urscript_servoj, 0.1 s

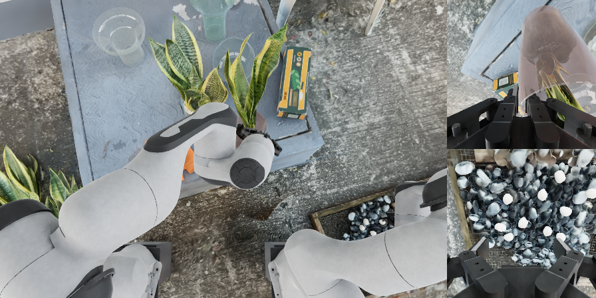R joints -59 41 -8 -138 37 171 -73, 114 -670 181, -3 10 -99, -96 -28 0, 85. L joints 2 1 -48 -138 54 164 71, 396 -155 520, 51 -21 -83, 50 86 9, 8. Camera 113 -47 1406, 26 2 -96, 0 -100 -2
servoj([-1.0307, 0.7162, -0.1323, -2.4029, 0.6462, 2.9766, -1.2738]) # right
rq_move(0) # right
servoj([0.0337, 0.0098, -0.8439, -2.4101, 0.9503, 2.8545, 1.2452]) # left
rq_move(231) # left

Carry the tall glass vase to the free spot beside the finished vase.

servoj([0.0194, 0.1527, -0.8107, -2.2978, 1.1613, 2.8653, 1.1219]) # left
rq_move(255) # left
